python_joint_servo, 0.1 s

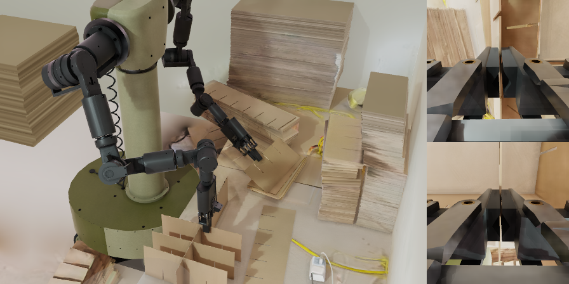R joints -64 68 61 -84 30 98 24, 405 -320 138, 1 0 -100, 0 -100 0, 1. L joints -75 -81 142 -81 70 34 6, 446 185 99, 78 -24 -58, -55 16 -82, 3. Camera 873 -1534 1388, -28 78 -56, 94 34 0
right.servo_j([-1.110, 1.191, 1.063, -1.463, 0.529, 1.705, 0.425])
right.gripper.move(0.001)
left.servo_j([-1.317, -1.417, 2.485, -1.409, 1.229, 0.601, 0.112])
left.gripper.move(0.003)

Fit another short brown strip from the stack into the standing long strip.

right.servo_j([-1.120, 1.191, 1.063, -1.449, 0.528, 1.681, 0.415])
right.gripper.move(0.000)
left.servo_j([-1.310, -1.397, 2.506, -1.478, 1.181, 0.636, 0.160])
left.gripper.move(0.000)
